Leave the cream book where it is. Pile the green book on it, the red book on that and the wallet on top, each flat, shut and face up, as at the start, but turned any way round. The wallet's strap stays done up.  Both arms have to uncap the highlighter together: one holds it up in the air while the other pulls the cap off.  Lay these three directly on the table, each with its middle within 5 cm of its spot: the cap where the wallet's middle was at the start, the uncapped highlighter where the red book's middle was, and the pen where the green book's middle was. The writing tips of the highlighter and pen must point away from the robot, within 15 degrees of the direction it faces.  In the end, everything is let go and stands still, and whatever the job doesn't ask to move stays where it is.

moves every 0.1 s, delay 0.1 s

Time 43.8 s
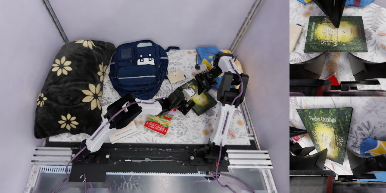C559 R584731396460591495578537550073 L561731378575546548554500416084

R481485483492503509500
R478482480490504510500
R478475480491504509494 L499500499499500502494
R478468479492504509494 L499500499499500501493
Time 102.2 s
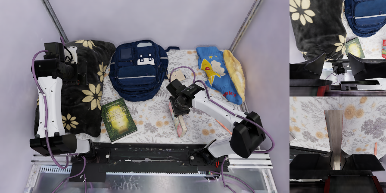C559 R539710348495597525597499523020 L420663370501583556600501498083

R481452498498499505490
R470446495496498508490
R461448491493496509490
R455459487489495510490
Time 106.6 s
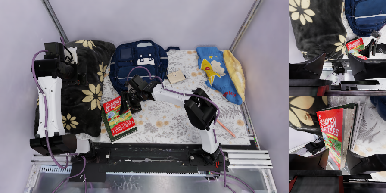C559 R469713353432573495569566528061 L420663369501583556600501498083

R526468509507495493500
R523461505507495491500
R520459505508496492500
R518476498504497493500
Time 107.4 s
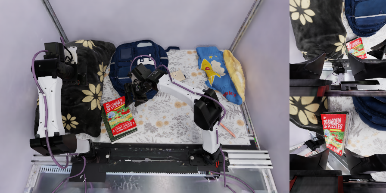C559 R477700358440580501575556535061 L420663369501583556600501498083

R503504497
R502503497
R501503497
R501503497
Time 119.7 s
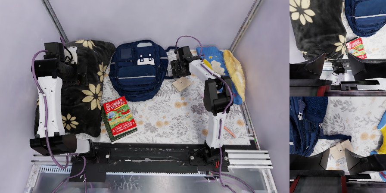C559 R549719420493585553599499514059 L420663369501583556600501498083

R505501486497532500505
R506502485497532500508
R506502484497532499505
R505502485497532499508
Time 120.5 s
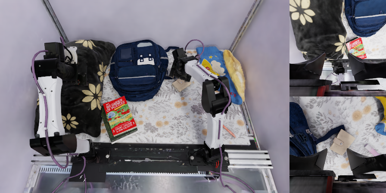C559 R551719415519586547592502461075 L420663369501583556600501498083

R507508486496532498505
R505512488496525497500
R506517486494524496500
R506519485493524496500
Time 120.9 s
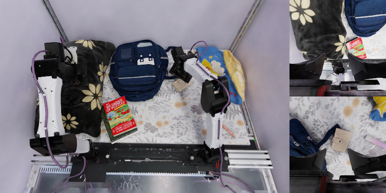C559 R552716413527586543579505439081 L420663369501583556600501498083

R505517488494521496506
R505516488494518495506
R505515489494512495500
R504514492495508494500
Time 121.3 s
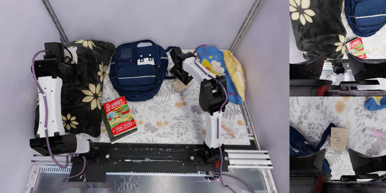C559 R553718411533587536567505426086 L420663369501583556600501498083

R503514493495505494500
R503513494495503494500
R502513494495502494500
R502513495495502494500
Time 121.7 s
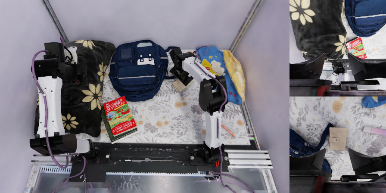C559 R553718410535587534564505423086 L420663369501583556600501498083

R502513495495501495500
R502509495496501496500
R503503497
R502497500
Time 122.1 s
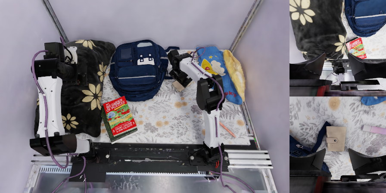C559 R553722409539587529563498423086 L420663369501583556600501498083

R501496502
R500498501
hold
hold
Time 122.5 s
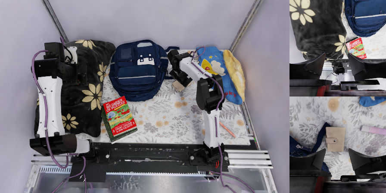C559 R554721409540587529563497422086 L420663369501583556600501498083

R500501500503500503500
R500503501506501505500
R500507501511502510500
R499504503517503514500
R497500508520503516500
R493498516521502517500
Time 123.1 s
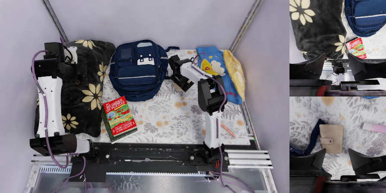C559 R555728405538587531562501422086 L420663369501583556600501498083

R490498522516502513500
R488501521510501509500
R489501517503500504500
R491504513497500500500
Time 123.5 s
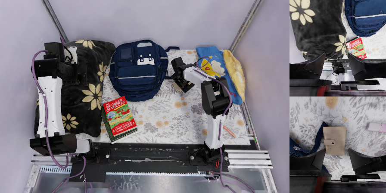C559 R554728409532585542560516421086 L420663369501583556600501498083

R493507510492500497500
R495511503488500494500
R498513496487500493500
R499513494489500493500
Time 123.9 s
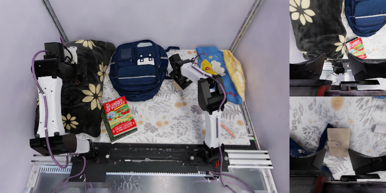C559 R553730413536586536560508420086 L420663369501583556600501498083

R500512493491500495500
R501510493493500496500
R501506494495500497500
R501504496497500498500
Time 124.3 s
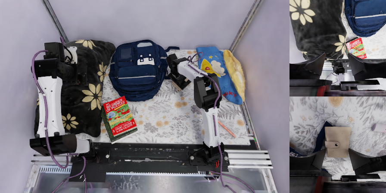C559 R552732412539587530560501420086 L420663369501583556600501498083

R500502498499500499460
R499502499499500499460
R499503499499500499460
R499503499499500499460
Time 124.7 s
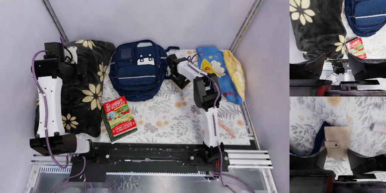C559 R553732412540587529560499420074 L420663369501583556600501498083

R499502499500500500460
R499502499500500500460
R499497499
R499492499
R499476499
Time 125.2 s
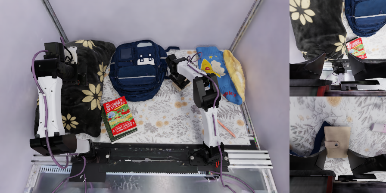C559 R553732412541587528560498420073 L420663369501583556600501498083

R499460500
R500452501
R501451499
R503467494
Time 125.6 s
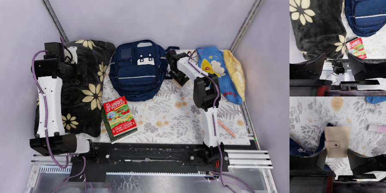C559 R552724413540587529560499420073 L420663369501583556600501498083

R504479492
R503487493
R502488496
R501488499
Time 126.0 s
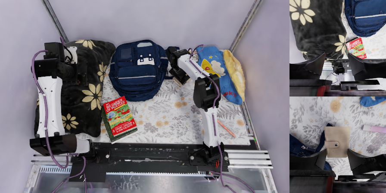C559 R552720412541587527560496420073 L420663369501583556600501498083

R500488501
R500488502
R500488502503500501490
R500489502503500501490
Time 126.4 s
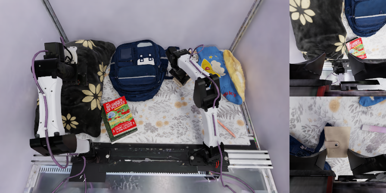C559 R552720411541587526560496420073 L420663369501583556600501498083

R500490501
R500491501
R500494501
hold
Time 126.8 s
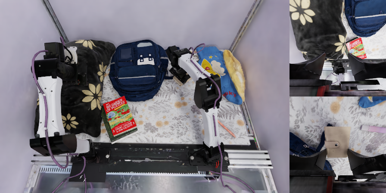C559 R552717411541587528560498420073 L420663369501583556600501498083

R500503500
R501504500
R500503500
R500504500
R500503500
R501503500
R501503500
R500503500
R500503500
R498497498499499500490
R495490496499498500490
R487475490499494500490
R479461484499491500490
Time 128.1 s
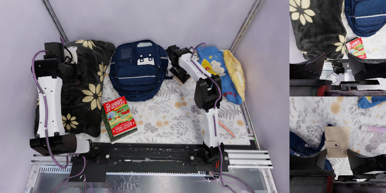C559 R552715411540587529560499420073 L420663369501583556600501498083

R469462476499487500490
R465465470499485500490
R469472469498485500490
R470481468498485500490
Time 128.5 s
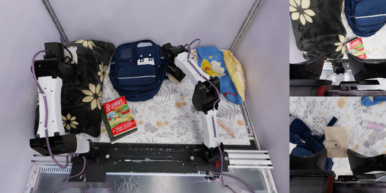C559 R542706407537586534568500427073 L420663369501583556600501498083

R470491467497484499490
R467499464496483499490
R463501465497482500490
R460500467498482501490
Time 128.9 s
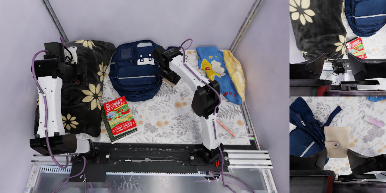C559 R533703398533586538578498438073 L420663369501583556600501498083

R460498469499483502490
R460497470500483502490
R460499469499482502490
R460500468499482502490
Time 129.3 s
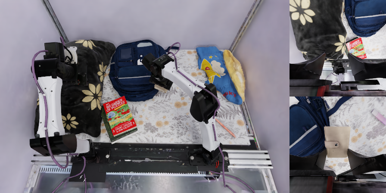C559 R520702389527586543588497452073 L420663369501583556600501498083

R460499468498482502490
R460500468498482502490
R460499468498482502490
R460499468498482502490
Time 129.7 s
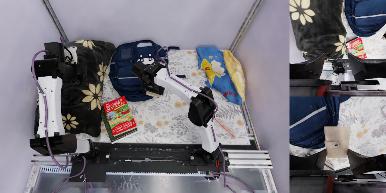C559 R507702379519586547595496469073 L420663369501583556600501498083

R459499468498482502490
R459498469498482502490
R457498470498482503490
R455499471498482503490
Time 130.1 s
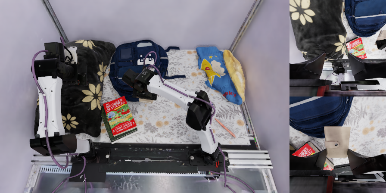C559 R496701370510586550599497485073 L420663369501583556600501498083

R455504470497482501490
R455509470497482500490
R456513469496482499490
R458514467495482497490
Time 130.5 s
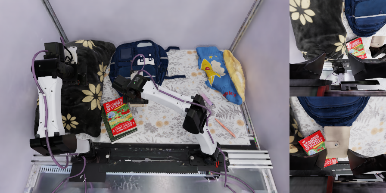C559 R484698363500585552600500500073 L420663369501583556600501498083

R458512468495482498490
R459511467496481498490
R463513466496481497490
R465518468496482496490
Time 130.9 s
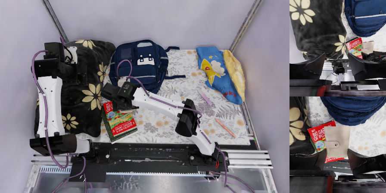C559 R471699355491585552599501516073 L420663369501583556600501498083

R466523470496483496490
R476533478496488496490
R487541485496491496490
R493539492496495497490
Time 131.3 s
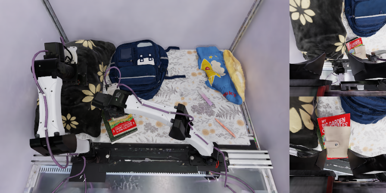C559 R462702347486586550596499529073 L420663369501583556600501498083

R494536496496496499490
R492520497497497502490
R491514498498497503490
R493508497498497503490
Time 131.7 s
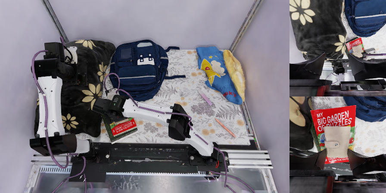C559 R463711346489587548595495530073 L420663369501583556600501498083

R494506497498497502490
R495504497498497502514
R495503496497498502514
R495503497497498502514
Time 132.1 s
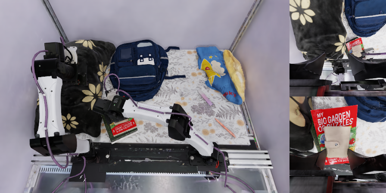C559 R462712346488587548595496531079 L420663369501583556600501498083

R497504496497498501500
R498504497498498501500
R498504497
R498502498
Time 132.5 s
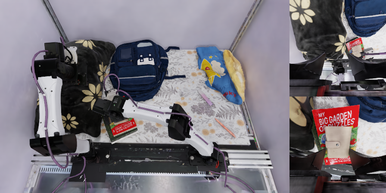C559 R461712346487587548595497532086 L420663369501583556600501498083

R499498498
R499495498
R500481499
R500468499
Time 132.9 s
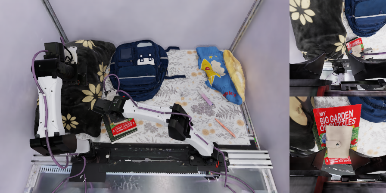C559 R461712346486587547595498533086 L420663369501583556600501498083

R500461500
R503469501
R510494499499501492500
R514513498498501488500
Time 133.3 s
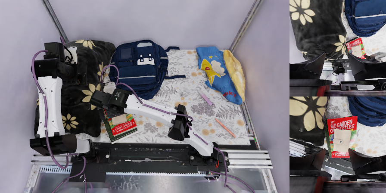C559 R457696346477584548594507533086 L420663369501583556600501498083

R514521498498501488500
R511517499498501491500
R507511500499501494500
R506509501500501495500
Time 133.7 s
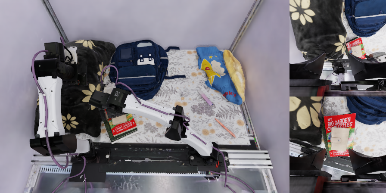C559 R459698345482587546594502533086 L420663369501583556600501498083

R504508501500501496500
R503507502501501497500
R502503502
R500499502
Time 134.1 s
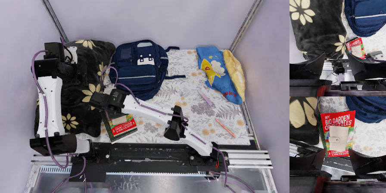C559 R461701345485588545594499533086 L420663369501583556600501498083

R500498502
R500498502
R500499502
R500499501
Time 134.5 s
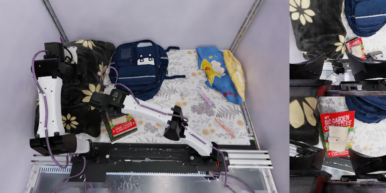C559 R461701345486588546594498533086 L420663369501583556600501498083

R499499501
hold
hold
hold
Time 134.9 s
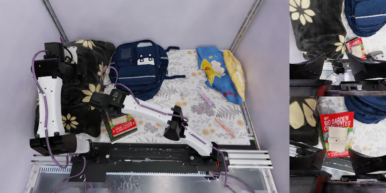C559 R461700346486587547595497533086 L420663369501583556600501498083

R506500501
R514500502499499500500
R528499505498499500493
R536486509499499504493
R536476512500498508495
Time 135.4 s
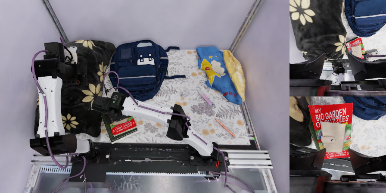C559 R467707345493589545594491533083 L420663369501583556600501498083

R539477514499498508493
R536482513499497508494
R537490509497496506495
R525494505497495505500
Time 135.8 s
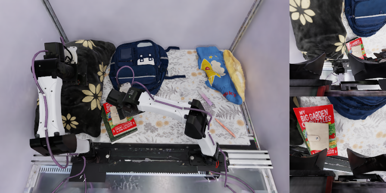C559 R481703349491589546595493531074 L420663369501583556600501498083

R526493505497495505493
R528493505497495505493
R538495505497495504495
R529492504497495504500
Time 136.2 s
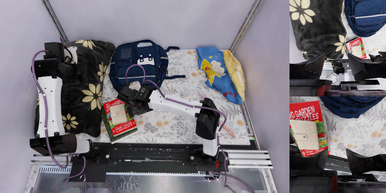C559 R491704351491590544594494532068 L420663369501583556600501498083

R529491505498495505494
R530494504498494505494
R540501501497493503495
R530498500497494503500
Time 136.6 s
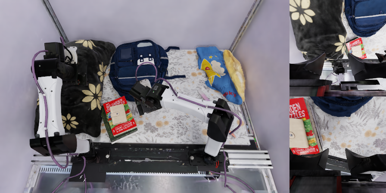C559 R503703353490590543594495533063 L420663369501583556600501498083

R529496502498494504494
R529498502498493504494
R538503499496492503500
R530501500497493503500
